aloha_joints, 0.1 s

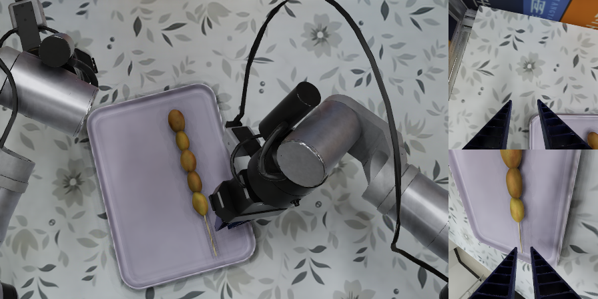R joints -50 -26 48 -79 -74 76 -58, 308 21 46, -17 47 -87, 19 -85 -50, 21. L joints -44 34 -20 -80 24 81 48, 543 268 108, 48 13 -87, 26 -96 0, 39. Camera 134 28 1151, 26 -1 -97, -3 -100 0
[-0.774, 0.586, -0.353, -1.390, 0.415, 1.406, 0.845, 0.38, -0.871, -0.454, 0.833, -1.378, -1.291, 1.324, -1.020, 0.20]

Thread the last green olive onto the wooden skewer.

[-0.774, 0.586, -0.353, -1.390, 0.415, 1.406, 0.845, 0.39, -0.871, -0.564, 0.772, -1.466, -1.361, 1.391, -1.033, 0.21]
